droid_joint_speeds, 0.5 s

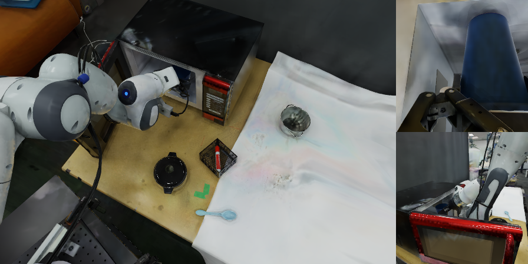R joints 29 66 -11 -94 10 210 8, 762 237 147, 77 14 -62, -17 99 0, 77. Camera 288 -253 966, 36 30 -89, 64 -77 0

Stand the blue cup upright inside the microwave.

[0.01, 0.09, -0.02, 0.13, 0.04, -0.05, 0.00, 0.59]
